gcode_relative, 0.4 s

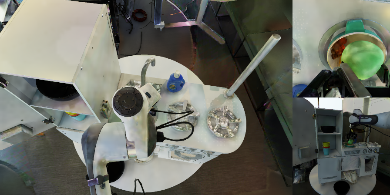R 760 23 512, 31 -2 -95, 9 100 1, 52. Camera 479 -10 1210, 45 0 -89, 0 -100 0

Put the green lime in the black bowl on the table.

G91 G1 X-1.2 Y0.1 Z0.2 A0.6 B-0.9 C-0.1 S11.3
